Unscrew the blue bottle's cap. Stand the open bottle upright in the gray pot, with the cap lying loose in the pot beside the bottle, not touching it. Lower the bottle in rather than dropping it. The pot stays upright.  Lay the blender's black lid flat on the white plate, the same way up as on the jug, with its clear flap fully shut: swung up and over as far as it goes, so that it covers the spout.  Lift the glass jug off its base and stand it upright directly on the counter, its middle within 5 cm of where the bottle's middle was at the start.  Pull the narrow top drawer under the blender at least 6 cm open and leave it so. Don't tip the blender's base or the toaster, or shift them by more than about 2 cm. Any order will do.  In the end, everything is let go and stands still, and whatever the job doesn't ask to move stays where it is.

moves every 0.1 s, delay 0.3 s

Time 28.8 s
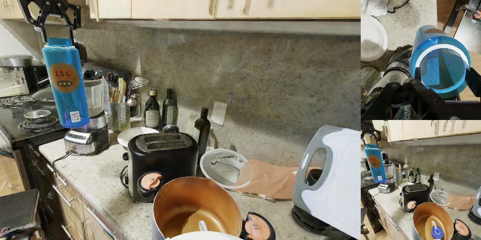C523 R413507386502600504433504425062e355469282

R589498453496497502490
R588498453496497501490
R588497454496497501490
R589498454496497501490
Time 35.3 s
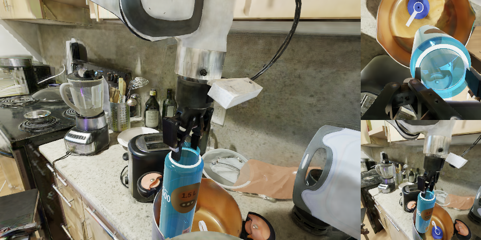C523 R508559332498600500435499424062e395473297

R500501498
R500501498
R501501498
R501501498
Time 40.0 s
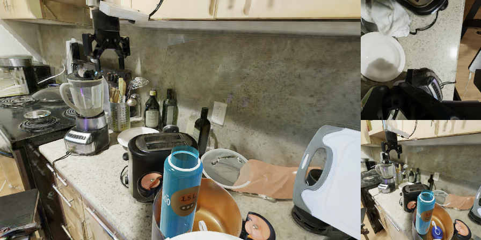C523 R442526396503600501442503419082e372469297

R446499565495499500500
R446503566495499500487
R446505567495499500491
R449508565496500500485
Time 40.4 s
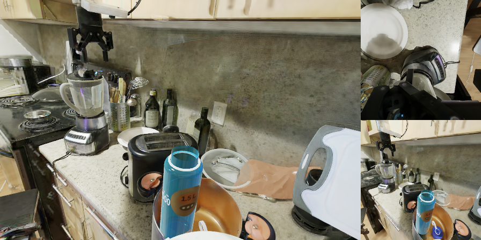C523 R422524414504600501444503417079e373470304

R452510563496500500492
R460510554496500500489
R467510547496501500500
R478507536497501500495
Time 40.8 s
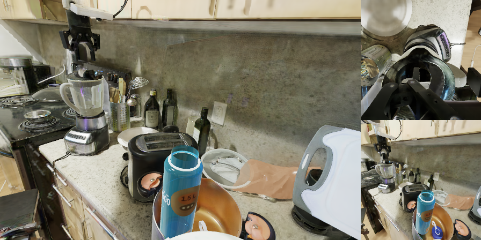C523 R403525432504600500446503416063e377473315

R487505527497502500500
R495502516497502500500
R500500509497502500500
R503500505497501499500
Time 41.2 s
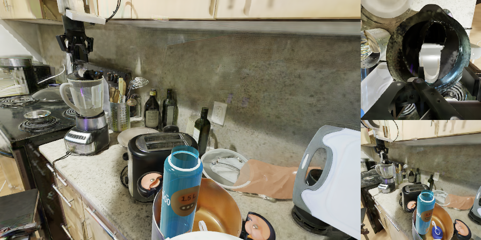C523 R392528445504600500447502415054e379478327

R503500503497501499500
R502501502497501499500
R502501502497501499500
R501501503
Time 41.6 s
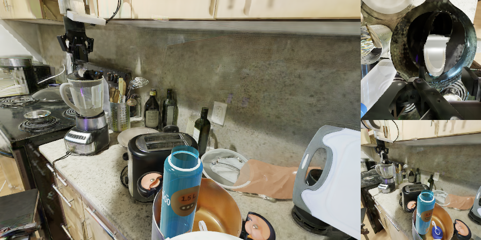C523 R391528448503600500447502415053e380481330

R501500503
R501499502
hold
hold
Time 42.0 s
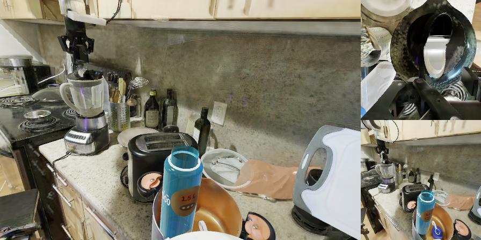C523 R391529448504600497446500416053e380482332

hold
hold
hold
hold
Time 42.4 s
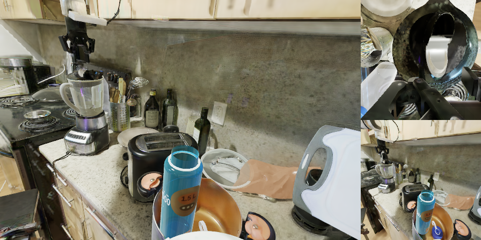C523 R392529448504600497446500416053e381483333

hold
hold
hold
hold
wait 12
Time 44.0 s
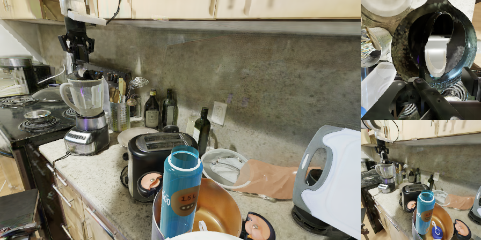C523 R391529448504600497446499416053e381482333

hold
R502508501
R504514500
R506524499
R506530499501499500500
R505530499
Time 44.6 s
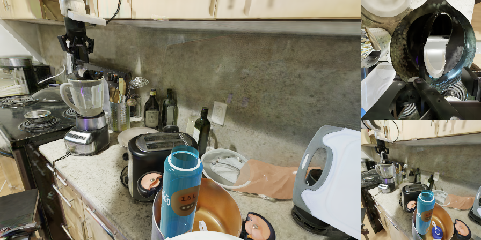C523 R391529447504600496446499416053e381482333

R502527499
R501521500
R500516500
R499509501
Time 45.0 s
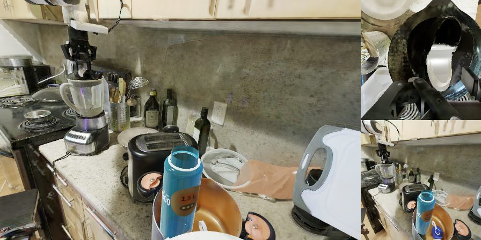C523 R393538447505600495445499416053e381481331

R499504501
R498500502
R498499502
R498499503502499502460
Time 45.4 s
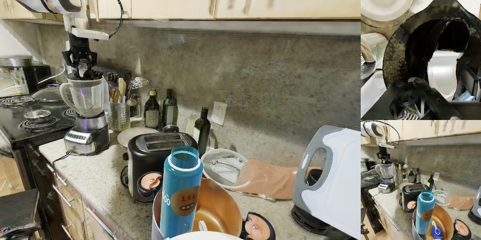C523 R394543447506600495446499416053e381481330

R498499503502499502460
R498499503501499502460
R499500501501498501460
R498500500500498501462
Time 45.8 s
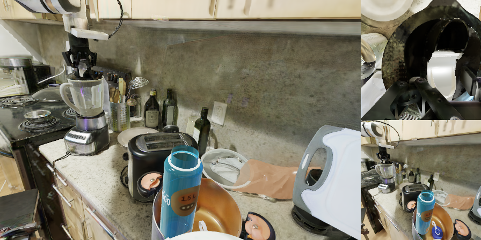C523 R394543447506600496445500416046e381480330

R498500500500499501462
R498500500500500500462
hold
hold
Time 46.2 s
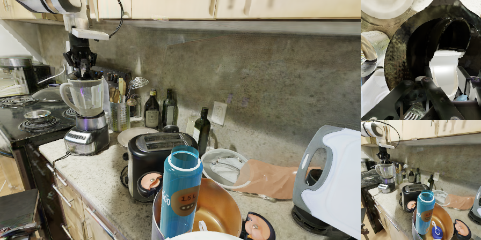C523 R394543447505600497446500416038e381480329

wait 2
R498500500501499503490
R498499500503499505490
R498498500505499508490
R498498500506498510490
R498497500507498512490
R497497500508497513490
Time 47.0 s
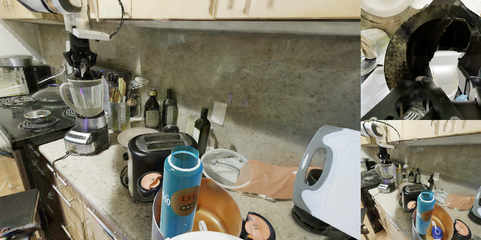C523 R393542447502600498447500415038e381480329

R497496500509497514490
R497496500510497514490
R497496500510497514490
R497496500510497515490
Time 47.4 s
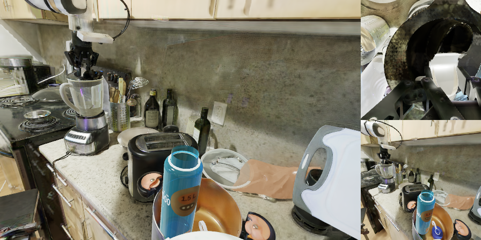C523 R393542447490599505448499414038e382478325

R497495500510497515490
R497495500510496515490
R498495500510496514490
R498495499510496513490
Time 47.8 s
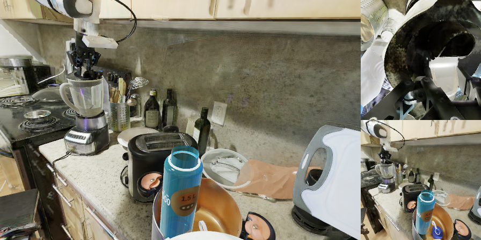C523 R393540447474595515450500413038e382476320

R498495499509497512490
R498495499509497511490
R498496499508497510490
R498496499507497508490
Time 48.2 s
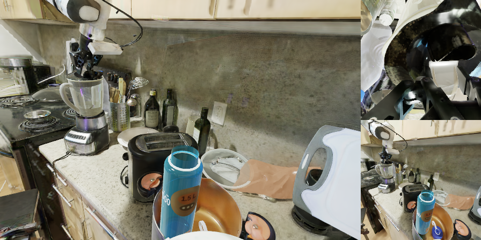C523 R393539447459588523452501412038e383475318

R498496500504498505490
R498497500503498502490
R498497500
R498498500
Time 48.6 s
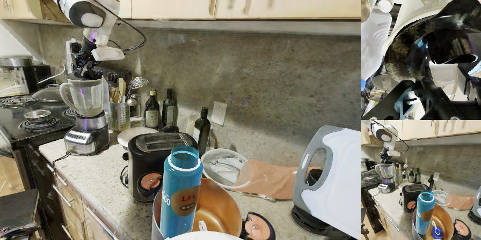C523 R393539447450582528454502411038e384474316

R498498500501499500516
R498498500500499500516
R498498500500499500516
R498499500500499500511
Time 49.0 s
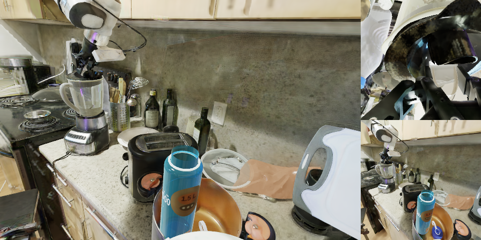C523 R393538447449581529454503411038e384474316

hold
hold
hold
hold
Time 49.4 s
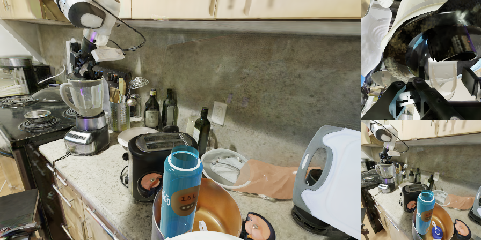C523 R392538447449581529455504411054e383474315

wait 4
R497497502497502497500
R493494504494503493500
R490490506490506487500
R487485509487509483500
R485484511485509478500
R485485512483508475500
R487490514483506475500
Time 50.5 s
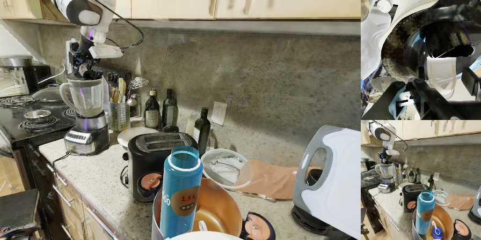C523 R391538447455585526453502412054e383474316

R490494518484505476500
R494499520486504480500
R497502520488504483500
R500502519491504488500
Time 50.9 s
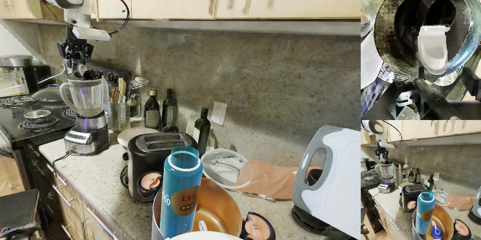C523 R385534447479597513450501414054e380475320

R501501517494504491500
R502500514497504494500
R503499512498504496500
R503498509499504497460
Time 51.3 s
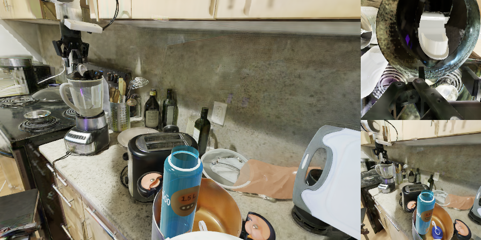C523 R383534449496600502449500414054e380479328

R502498508499503498460
R501499508499503498460
R500500507500503498460
R500500506500502499467
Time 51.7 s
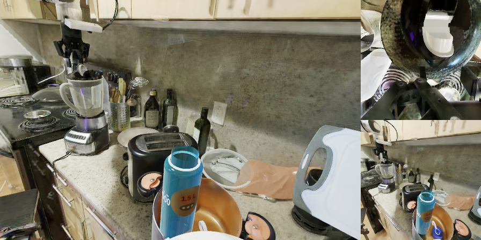C523 R383534450499600500449499414046e380481332

R500500503500501500476
R501499501500500500485
R501498500500500500494
hold
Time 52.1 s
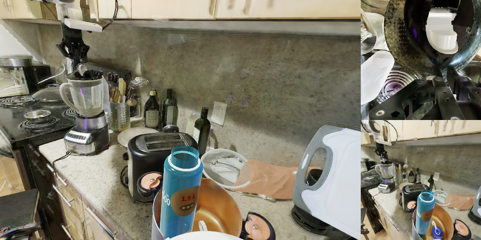C523 R383534452500600499447500415010e380483334

hold
hold
hold
hold
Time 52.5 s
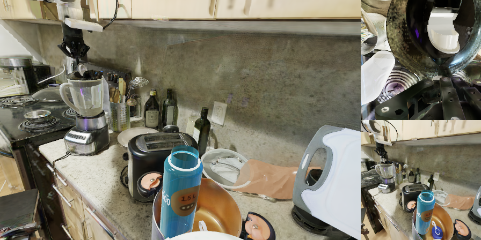C523 R384534453500600499446500416000e380483335

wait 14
R506500495
R511500491500499500500
R519496485502498499500
R525492480503498498500
R527488479506498498500
R526486480508498497500
R525488480509499497500
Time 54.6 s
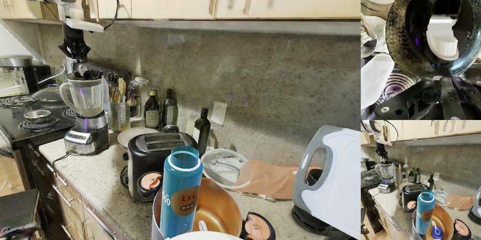C523 R386534451501600498447499415000e380482333

R524491479509499497500
R522497481509499498500
R520501483509499498500
R516507487507499499500
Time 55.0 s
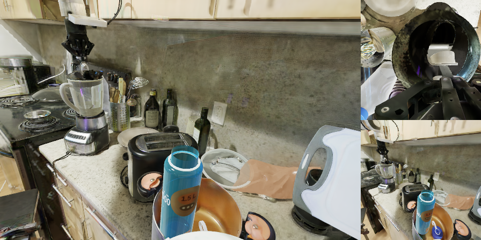C523 R394530446505600503447505415000e379478325

R513511490506499500500
R509513494505499500500
R507513497504498501500
R504508499504498501500
